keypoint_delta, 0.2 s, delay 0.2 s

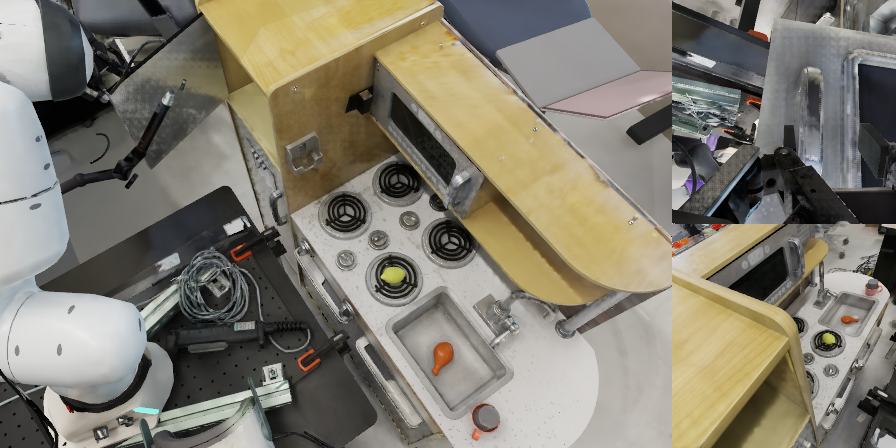R -418 812 682, 58 69 -43, 49 12 87, 50. Camera 1149, 0 90 44, 100 0 0

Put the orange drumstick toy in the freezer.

R461461473508490494492511507
